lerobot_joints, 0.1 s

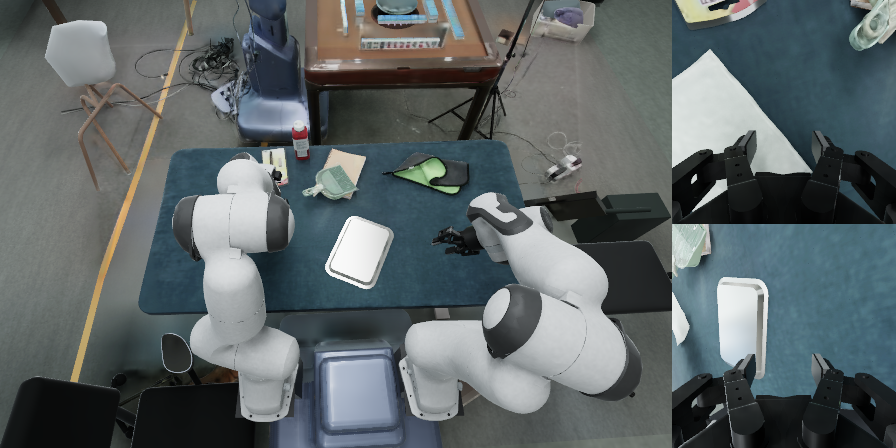R joints 0 -22 -28 -163 33 132 -78, 333 -301 163, 17 54 -82, -25 -78 -57, 55. L joints -16 18 17 -134 -35 152 1, 527 255 66, 9 -18 -98, -26 -95 15, 54. Camera -157 41 1217, 48 0 -88, 0 -100 0
{"right_j1.pos": -0.3, "right_j2.pos": -22.0, "right_j3.pos": -27.8, "right_j4.pos": -163.1, "right_j5.pos": 33.4, "right_j6.pos": 132.4, "right_j7.pos": -78.5, "right_grip.pos": 64, "left_j1.pos": -15.6, "left_j2.pos": 17.6, "left_j3.pos": 16.5, "left_j4.pos": -134.3, "left_j5.pos": -34.7, "left_j6.pos": 152.4, "left_j7.pos": 0.6, "left_grip.pos": 63}

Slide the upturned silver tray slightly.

{"right_j1.pos": -0.3, "right_j2.pos": -22.0, "right_j3.pos": -27.8, "right_j4.pos": -163.1, "right_j5.pos": 33.4, "right_j6.pos": 132.5, "right_j7.pos": -78.5, "right_grip.pos": 65, "left_j1.pos": -16.8, "left_j2.pos": 21.3, "left_j3.pos": 18.2, "left_j4.pos": -131.4, "left_j5.pos": -33.5, "left_j6.pos": 152.8, "left_j7.pos": -6.3, "left_grip.pos": 63}
